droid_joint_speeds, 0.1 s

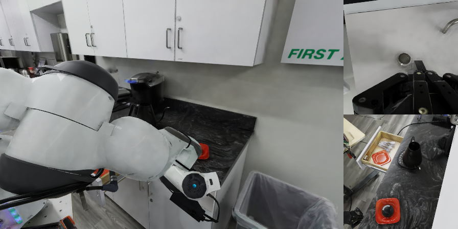R joints -67 77 48 -109 20 174 -92, 625 -115 131, 53 52 -67, -44 84 31, 0. Camera 188 -568 729, 50 78 -37, 85 -53 2

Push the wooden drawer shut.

[0.00, 0.00, 0.00, 0.00, -0.01, 0.00, 0.00, 1.00]
